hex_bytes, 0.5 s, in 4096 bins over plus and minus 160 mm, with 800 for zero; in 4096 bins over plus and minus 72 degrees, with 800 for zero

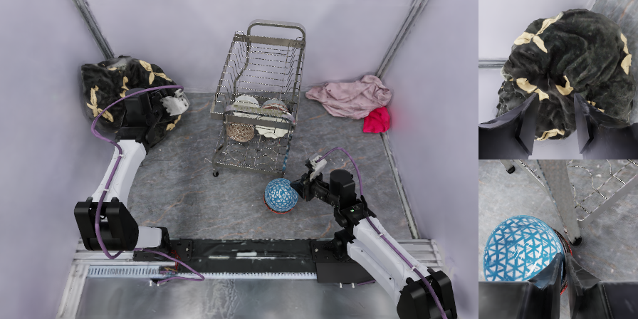R 172 850 380, -67 38 64, 73 20 65, 4. L -309 674 609, 6 40 92, 38 84 -39, 40. Camera 955, -2 87 49, 100 3 0

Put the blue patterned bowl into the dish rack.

8DF7937228097BA821FFF8008008008008008008B9
